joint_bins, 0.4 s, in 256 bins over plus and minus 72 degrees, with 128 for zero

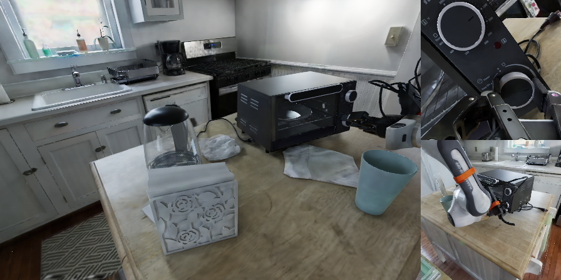R joints -46 26 6 -138 154 118 44, 532 -342 71, 93 -30 -22, -37 -71 -60, 42. Camera 300 455 390, 71 -52 -48, -62 -78 -6

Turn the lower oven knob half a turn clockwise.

116 129 140 128 128 131 196 6
